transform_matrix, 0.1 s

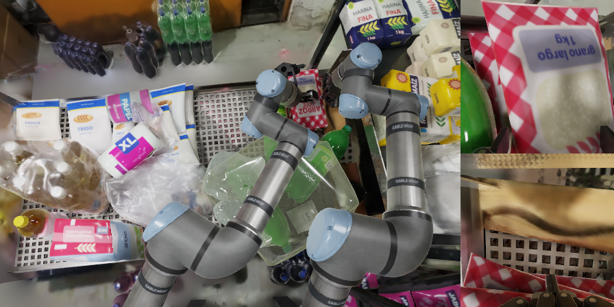R 870 -315 101, 12 6 -99, -98 -12 -12, 0. L 851 -227 105, 21 -49 -84, -8 -87 49, 88. Camera 365 46 1082, 29 -1 -96, -3 -100 0
right matrix: 0.127 -0.985 0.118 0.870 -0.991 -0.120 0.063 -0.315 -0.048 -0.125 -0.991 0.101; gripper: 0.000
left matrix: 0.974 -0.078 0.214 0.851 0.038 -0.870 -0.491 -0.227 0.225 0.486 -0.844 0.105; gripper: 0.088

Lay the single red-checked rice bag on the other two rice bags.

right matrix: 0.129 -0.985 0.113 0.872 -0.990 -0.122 0.069 -0.325 -0.054 -0.121 -0.991 0.104
left matrix: 0.974 -0.083 0.210 0.847 0.033 -0.867 -0.497 -0.223 0.223 0.491 -0.842 0.114; gripper: 0.087
